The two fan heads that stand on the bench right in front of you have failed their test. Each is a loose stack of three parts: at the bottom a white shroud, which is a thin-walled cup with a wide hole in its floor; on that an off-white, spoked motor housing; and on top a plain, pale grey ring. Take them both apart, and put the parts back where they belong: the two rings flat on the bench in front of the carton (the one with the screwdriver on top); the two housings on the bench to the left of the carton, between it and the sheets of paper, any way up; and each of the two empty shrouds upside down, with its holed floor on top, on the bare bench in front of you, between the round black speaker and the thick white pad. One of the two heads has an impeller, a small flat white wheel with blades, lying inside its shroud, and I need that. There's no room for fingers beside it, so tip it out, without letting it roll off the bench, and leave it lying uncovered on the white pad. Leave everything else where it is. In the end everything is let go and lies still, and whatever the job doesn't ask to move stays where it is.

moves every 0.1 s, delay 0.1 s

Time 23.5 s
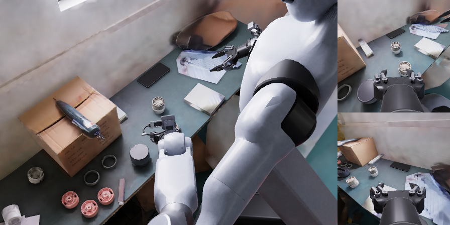C548 R544708510420558515519501598090e675664444 L495728437488565575599499516069e503649295

L514500506
L511500504
L509500503
L508500503
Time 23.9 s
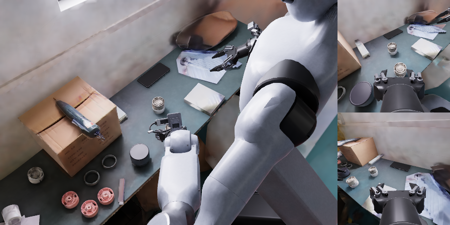C548 R544708510420558515519501598090e675664444 L500728439488564576599499516069e503652297

L508500504
L508500503
L508500503
L506500502
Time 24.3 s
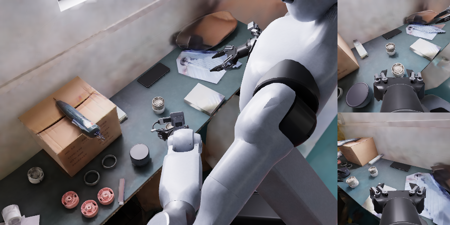C548 R544708510420558515519501598090e675664444 L502729441488564576599499516069e503653298

L504499501
L502500500
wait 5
L499511509
L498520517
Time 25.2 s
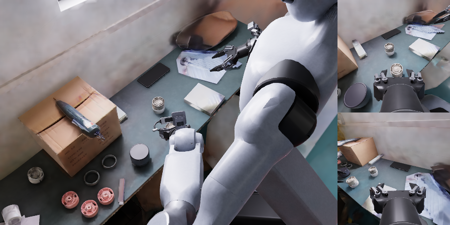C548 R544708510420558515519501598090e675664444 L504729442489564576599499516069e503654299

L497519513
L496514507
L496513507
L498510505500499500471
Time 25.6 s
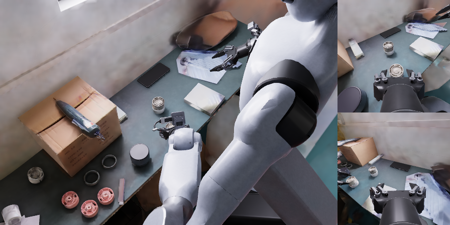C548 R544708510420558515519501598090e675664444 L503735447489564576599499516069e501660304

L498505501500499500471
L499502499500499500479
L499502500500500500489
L499486499500500500489
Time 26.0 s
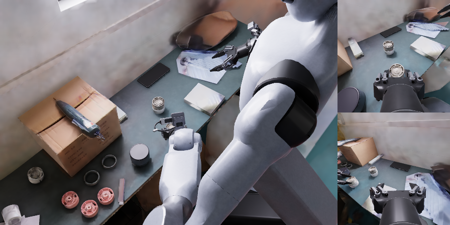C548 R544708510420558515519501598090e675664444 L503736448488564576599499516052e501661305

L498469497500500500489
L497472499
L498487501
hold
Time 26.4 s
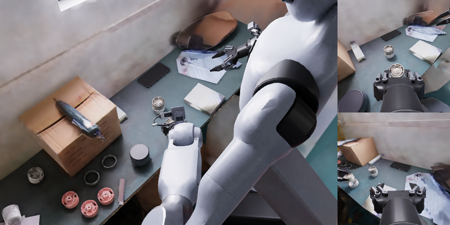C548 R544708510420558515519501598090e675664444 L503729447489564576599498516052e501658303

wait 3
L487497491500499500490
L475495482500498499490
L466493478500497500490
L466493479499497501490
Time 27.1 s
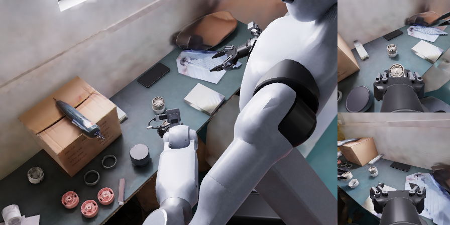C548 R544708510420558515519501598090e675664444 L498728443489564576598497517052e502654299

L466493479499497501490
L466493480
L465496479500497501490
L465497478500497500490
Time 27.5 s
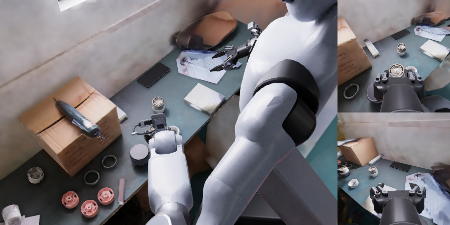C548 R544708510420558515519501598090e675664444 L486725435486565575598497520052e503646294

L466498478
L464499478500497501490e509491490
L464501477500497501490e509494491
L467503477
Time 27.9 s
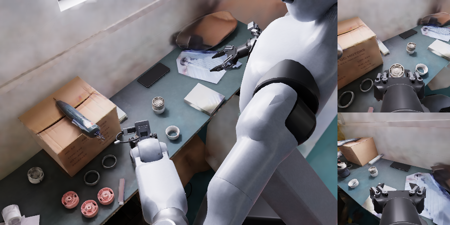C548 R544708510420558515519501598090e675664444 L474724427485565575597497523052e506641289

L465504476500497501490
L466504476500497501490
L467504476499497500490
L466504476
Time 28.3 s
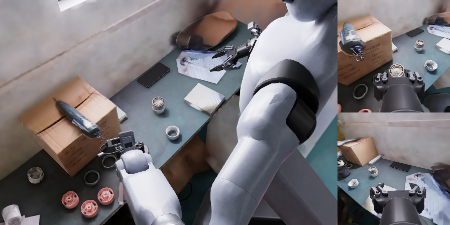C548 R544708510420558515519501598090e675664444 L462726418483565574597497525052e508638287

L465504476500498501490
L465505475500497501490
L466506475
L466505476500498500490
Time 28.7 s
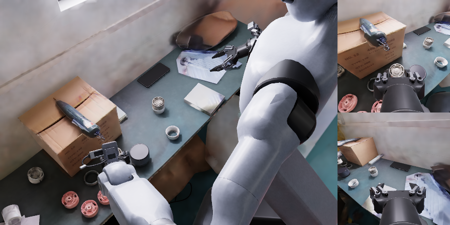C548 R544708510420558515519501598090e675664444 L450728409481565574596497527052e508636286

L465505476e502507501
L465505478500497501490e501509502
L466506479500497500490
L467506479500497500490
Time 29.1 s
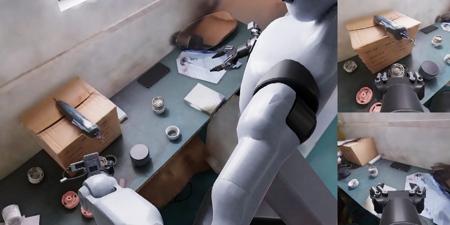C548 R544708510420558515519501598090e675664444 L438730400480565573596497529052e508638287

L463504480
L464504481500498500490
L464504482500497500490
L462504485500497501490
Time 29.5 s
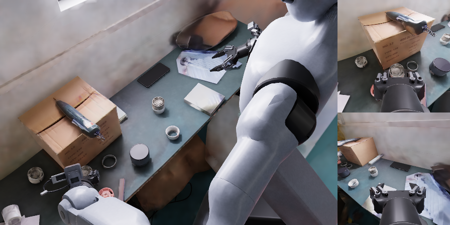C548 R544708510420558515519501598090e675664444 L427732394479565573595496531052e506640289

L461505488500497500490
L461505490500497500490e490519517
L461509496500496501490e489522521
L463513503500496500490
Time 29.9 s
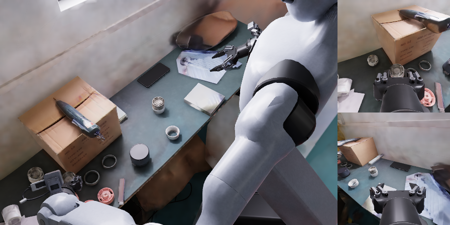C548 R544708510420558515519501598090e675664444 L411734389476565572594497535052e502646295

L469515507500497499490
L478507503
L486510503
L489513506
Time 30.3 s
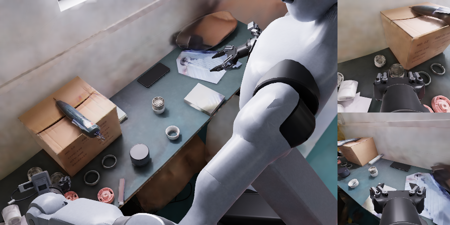C548 R544708510420558515519501598090e675664444 L401739391473565571592496538052e497653304

L491513510500499500490
L491510507
L492508505
L494507504
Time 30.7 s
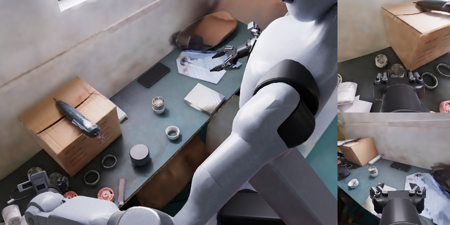C548 R544708510420558515519501598090e675664444 L398743394473565571592496539052e494655309

L496505503
L498505502
L499506502
L500507501
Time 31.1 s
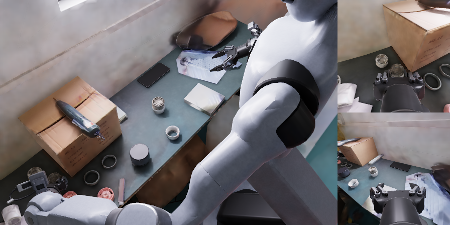C548 R544708510420558515519501598090e675664444 L396745395472565571592496539052e493657311

L500507500
L500504500500499500514
L501502500500499500512
L502501501500500500510
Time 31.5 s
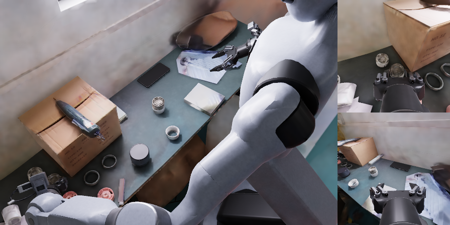C548 R544708510420558515519501598090e675664444 L396747395472565571592497540057e493658312

hold
hold
hold
L503487490
L507475481
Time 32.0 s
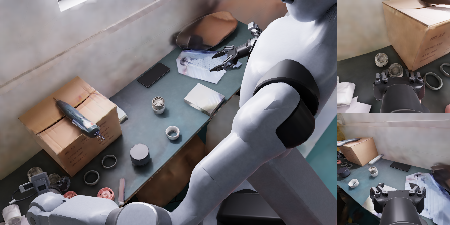C548 R544708510420558515519501598090e675664444 L397746395472565571592496540063e494657311

L518475485500501500506
L531482498500503500506
L536488506501504500505
L535491510
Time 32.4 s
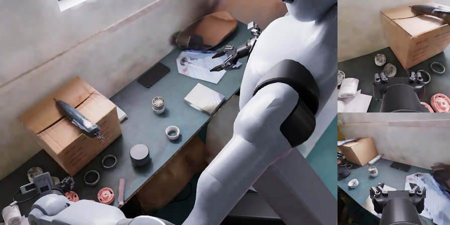C548 R544708510420558515519501598090e675664444 L404738389473565571592497538068e499651301

L535493514500502500500
L538494519500503499500
L536494519e513498488
L536495519500502500500e513500489
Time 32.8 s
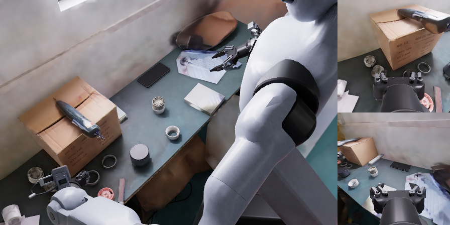C548 R544708510420558515519501598090e675664444 L417735394474565571593497537069e504647294

L536494520
L535494520501503500500
L535495520
L534496520
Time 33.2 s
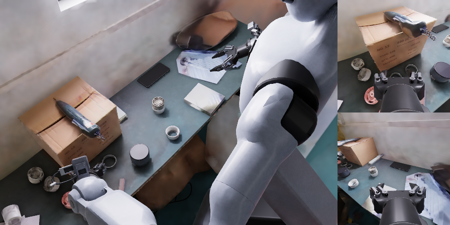C548 R544708510420558515519501598090e675664444 L430733401475565572594497535069e508646290

L535496521500502499500
L535496523
L534496522500502500500
L534497524
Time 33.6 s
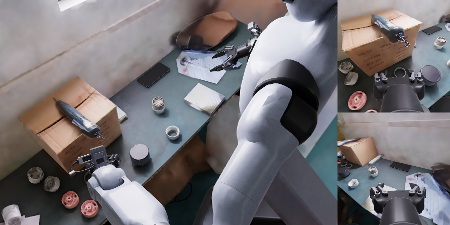C548 R544708510420558515519501598090e675664444 L442731409476565572594497533069e510645288

L533497524500503499500e505512501
L533497526501503499500e505515503
L529495528
L529496529501502500500
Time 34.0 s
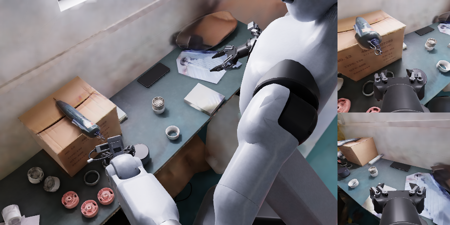C548 R544708510420558515519501598090e675664444 L453730417478565573595497531069e511648288

L529495531
L528497531500502499500
L526497533500503499500
L523496533
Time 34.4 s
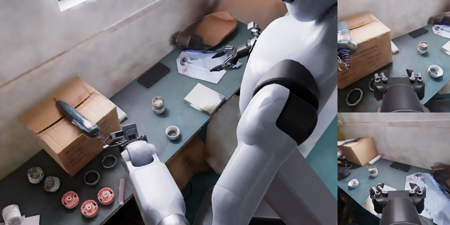C548 R544708510420558515519501598090e675664444 L463729427479565573595497530069e511654292

L522496534
L522497535501502500500
L521497535
L519497534501502500500
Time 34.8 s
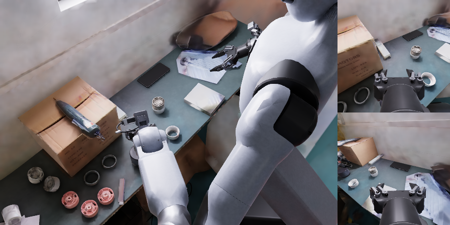C548 R544708510420558515519501598090e675664444 L471728440481565573596497528069e509662299

L519497535e487513526
L518497535500502500500e484510527
L518498535
L517498535
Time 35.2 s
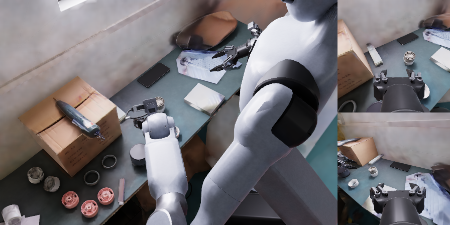C548 R544708510420558515519501598090e675664444 L479727455482565574597498526069e504669310

L516499531501502500500
L511500521e485497518
L508501516e482492515
L506500515
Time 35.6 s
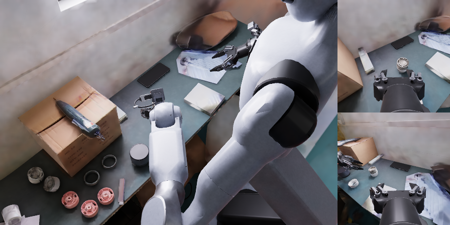C548 R544708510420558515519501598090e675664444 L485726465483564575597497524069e501673319

L509499515
L507500512e488495513
L506500510e484489511
L504500508
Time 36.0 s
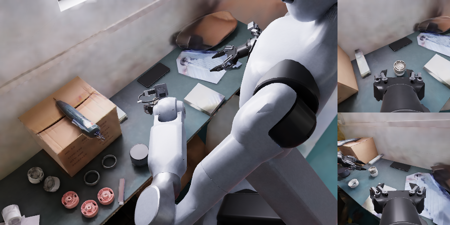C548 R544708510420558515519501598090e675664444 L487726470483564575597497524069e497672324

L504500507
L503501507500501500500e489491509
L503501507e485487509
L502500506
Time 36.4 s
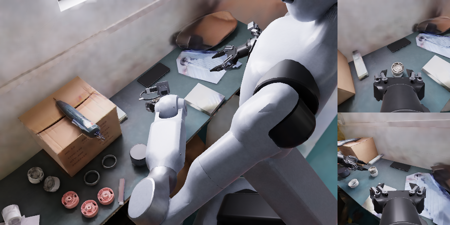C548 R544708510420558515519501598090e675664444 L489726473484564575597497524069e494669327

L503501505
L502501503
Le494493503
Le494493503
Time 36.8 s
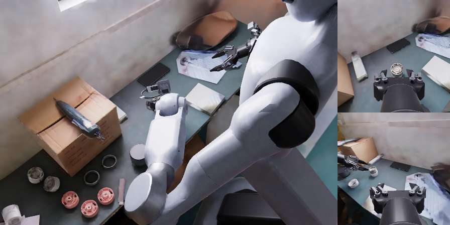C548 R544708510420558515519501598090e675664444 L490725474484564575597497523069e491667329

hold
hold
hold
hold
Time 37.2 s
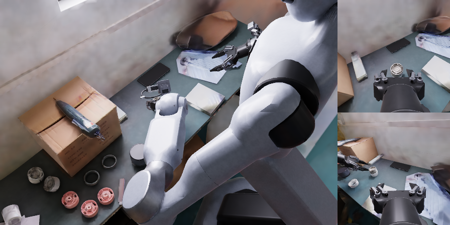C548 R544708510420558515519501598090e675664444 L490726474484564575597498523069e490666329

hold
hold
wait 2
L498511509
L497520517
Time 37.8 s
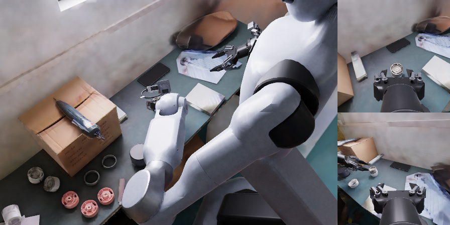C548 R544708510420558515519501598090e675664444 L489726475484564575597498523069e490666330

L500518515
L501513509e493496514
L500510508e491493513
L500506506499501500471
